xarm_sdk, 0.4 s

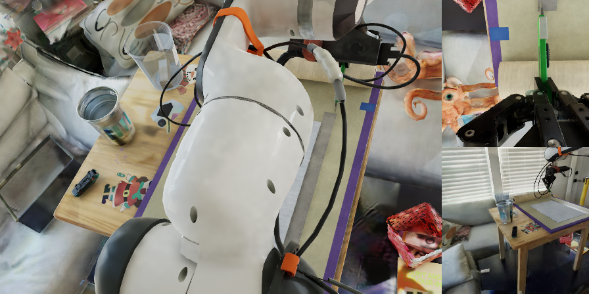R 732 -211 106, 17 -9 -98, 27 96 -4, 8. Camera 151 -179 724, 51 26 -82, 13 -97 -22
arm.set_servo_cartesian([732.4, -211.2, 105.8, -177.8, 10.6, 164.8])
arm.set_gripper_position(73)

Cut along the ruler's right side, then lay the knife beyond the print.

arm.set_servo_cartesian([727.0, -188.2, 96.4, -183.4, 4.4, 146.0])
arm.set_gripper_position(2)
